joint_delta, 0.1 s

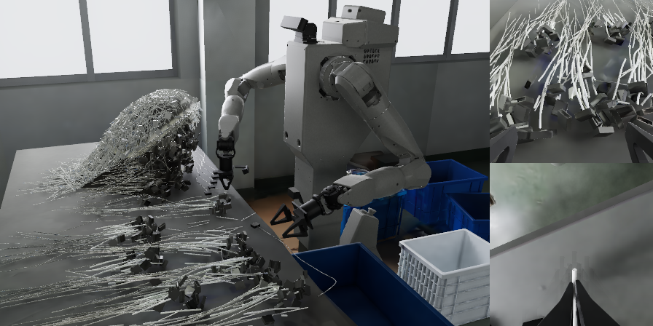R joints -49 -61 90 117 38 3 69, 361 -208 24, -1 -1 -100, 40 92 -1, 2. L joints -38 12 28 -123 19 23 16, 392 450 146, 93 2 -38, 1 -100 -2, 89. Camera 968 1699 872, -32 -88 -34, -94 34 0

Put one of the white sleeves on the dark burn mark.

R500502501498501504499515
